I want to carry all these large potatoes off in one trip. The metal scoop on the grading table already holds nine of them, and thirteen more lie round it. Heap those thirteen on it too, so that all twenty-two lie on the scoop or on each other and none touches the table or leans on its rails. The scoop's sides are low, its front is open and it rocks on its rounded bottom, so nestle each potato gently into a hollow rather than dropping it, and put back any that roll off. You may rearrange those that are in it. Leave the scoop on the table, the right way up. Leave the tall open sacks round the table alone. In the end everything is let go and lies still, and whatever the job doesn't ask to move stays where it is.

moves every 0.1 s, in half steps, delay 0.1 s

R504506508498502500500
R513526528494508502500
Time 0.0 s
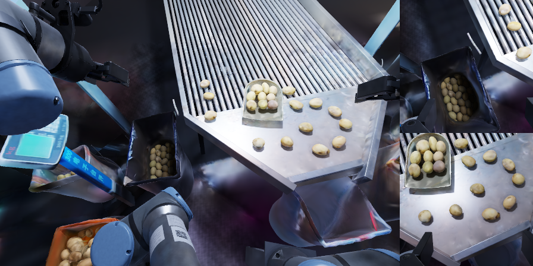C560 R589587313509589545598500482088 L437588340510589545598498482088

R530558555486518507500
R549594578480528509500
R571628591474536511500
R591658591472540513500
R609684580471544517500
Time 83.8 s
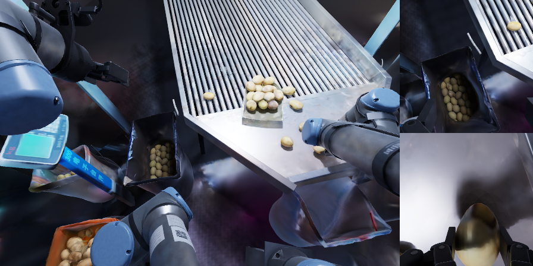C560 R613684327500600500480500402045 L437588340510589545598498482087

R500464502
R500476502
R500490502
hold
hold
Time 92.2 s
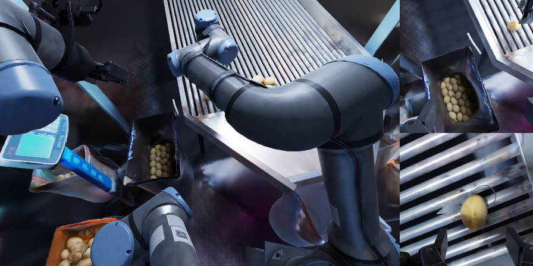C560 R499668408500600500479500402062 L437588340510589545598498482087

R500506498
R500506498
R500506498
R500504500
hold
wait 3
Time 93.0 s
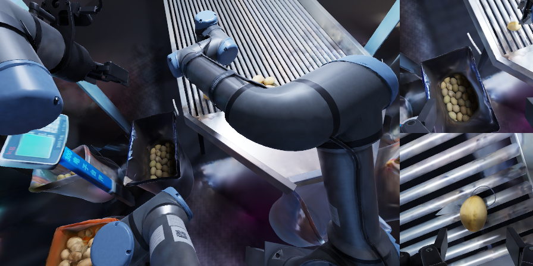C560 R499669408500600500479500402062 L437588340510589545598498482087

R498538502
R498612502500504500500
R500642498500506500500
R502594496
R502528496
hold
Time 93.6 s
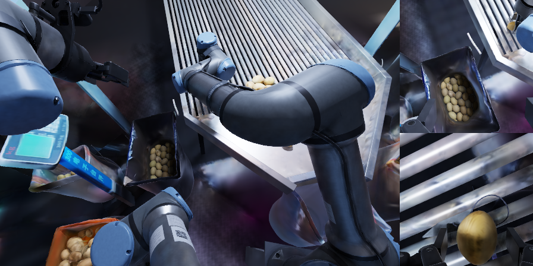C560 R499687408500600500476500403062 L437588340510589545598498482087

hold
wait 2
R500498500500500500460
R500498500500500500460
R500498500500500500460
R498498502500500500460
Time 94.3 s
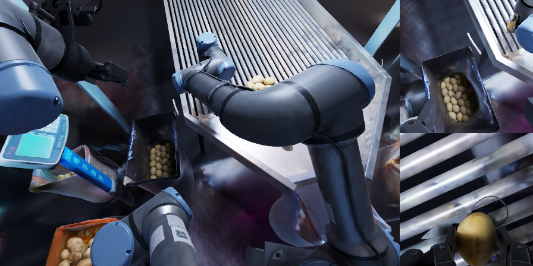C560 R499688408501600500476500403042 L437588340510589545598498482087

R498496502500500500461
R498496502500500500461
R500488500500500500461
R500476500
R500466500
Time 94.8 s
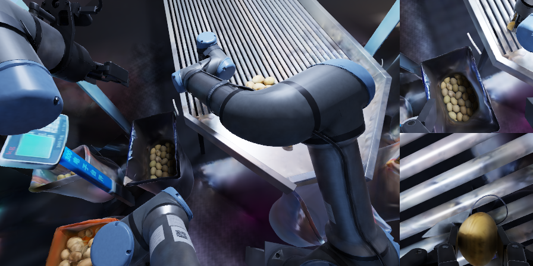C560 R499686408501600500476500403039 L437588340510589545598498482087

R500466500
R500466502500516500490
R500466502500534500490
R500476502500530500490
R500490500500512500490
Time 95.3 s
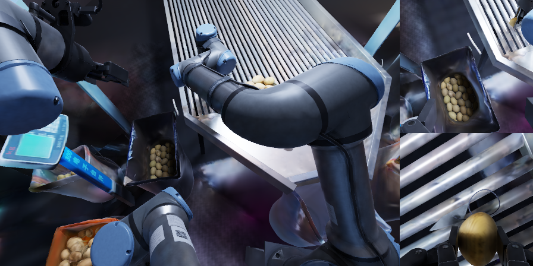C560 R499679408501600500465500406039 L437588340510589545598498482087

hold
hold
R510496498500504500490
R538488489500516500490
R577478473500534500490
